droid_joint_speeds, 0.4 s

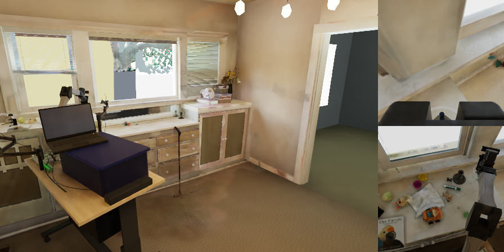R joints -48 135 118 -19 0 0, 424 -470 112, 55 -60 -58, -74 -67 0, 5. Camera -2247 705 617, 64 -72 -27, -75 -67 0

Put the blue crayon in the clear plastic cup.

[0.00, 0.00, -0.04, 0.04, 0.00, 0.00, 1.00]
